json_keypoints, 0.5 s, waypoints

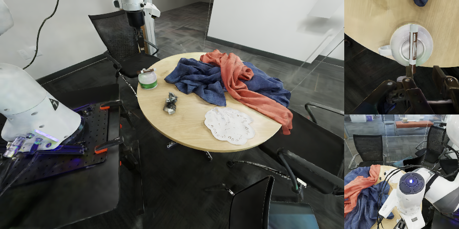R 374 321 219, 0 0 -100, 0 -100 0, 34. Camera 343 -359 507, 17 60 -78, 96 -28 -1
{"arm": {"points": [373.6, 321.3, 339.2, 374.0, 348.1, 219.1, 373.8, 294.0, 219.2]}}

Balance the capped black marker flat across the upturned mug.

{"done": true}
